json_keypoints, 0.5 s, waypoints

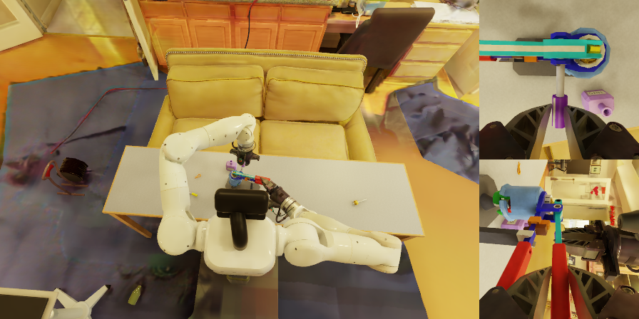R 348 -97 391, 72 68 -12, 4 13 99, 15. L 438 5 381, -7 1 -100, 25 97 -1, 14. Camera -164 -8 1500, 49 3 -87, 6 -100 0
{"right": {"points": [261.2, -178.5, 404.6, 347.1, -98.9, 373.2, 348.4, -94.3, 408.0]}, "left": {"points": [445.5, 3.7, 500.8, 441.9, 21.7, 381.0, 433.4, -11.6, 381.2]}}

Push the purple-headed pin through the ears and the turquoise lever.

{"right": {"points": [261.4, -178.7, 405.6, 347.7, -98.2, 381.6, 348.4, -95.6, 401.4]}, "left": {"points": [430.8, 6.0, 500.9, 425.9, 17.9, 381.1, 421.0, -1.5, 381.1]}}
